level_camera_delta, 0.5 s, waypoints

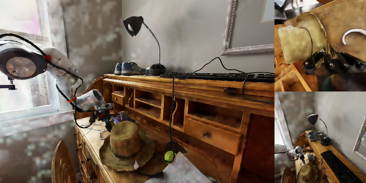R -152 420 688, 51 75 -42, -42 65 64, 24. Camera 458, 0 18 98, 100 -1 0

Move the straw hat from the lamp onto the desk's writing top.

R500499499500499500501
